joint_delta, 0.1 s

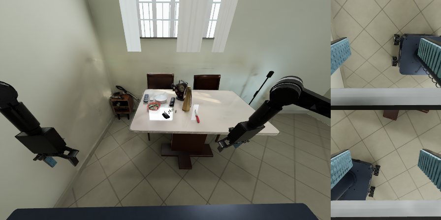R joints 16 20 -112 95 91 28, 442 -327 146, 20 5 -98, 25 -97 0, 84. L joints -19 4 -112 80 -108 151, 366 438 145, -2 -2 -100, 3 -100 1, 84. Torso joints 189. Base. Camera 101 0 622, 82 -2 -57, -2 -100 1

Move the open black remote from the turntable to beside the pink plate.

B507505500
